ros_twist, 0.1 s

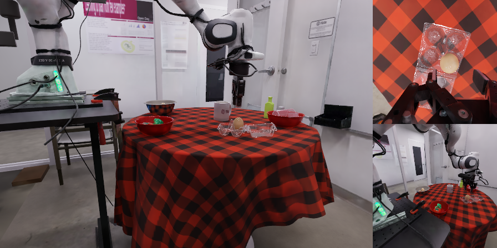R 651 -290 122, 0 -1 -100, 45 89 0, 62. Camera 128 -961 248, 39 89 -24, 91 -41 0

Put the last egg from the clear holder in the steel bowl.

twist: {linear: {x: -0.001, y: 0.001, z: 0.006}, angular: {x: 0.00, y: 0.00, z: 0.00}}
gripper: {position: 0.062}
